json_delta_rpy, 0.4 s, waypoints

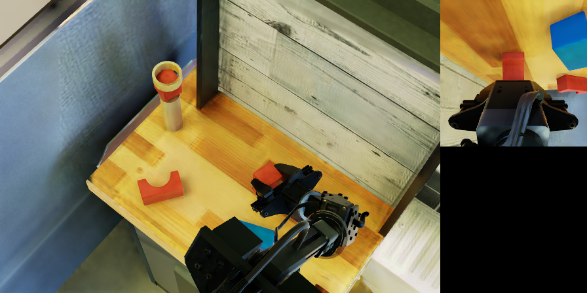R 384 94 52, 19 74 -65, -97 25 -1, 30. Camera 75 -68 843, 35 28 -89, 64 -77 0

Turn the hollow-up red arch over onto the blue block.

{"arm": {"position": {"x": 0.1, "y": -4.5, "z": -1.8}, "rotation": {"roll": 0.4, "pitch": 0.2, "yaw": -0.5}, "grip": 1.00}}
